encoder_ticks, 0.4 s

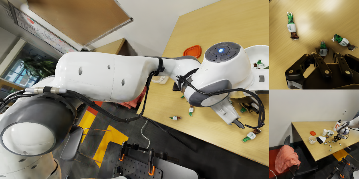R joints -32 52 -13 -98 19 149 -8, 459 -452 17, -1 0 -100, 76 65 -1, 37. Camera 214 -519 636, 38 71 -59, 25 -69 -67
1683,2641,1903,930,2260,3744,1955,37

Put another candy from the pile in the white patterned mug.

1679,2644,1907,938,2258,3744,1955,0
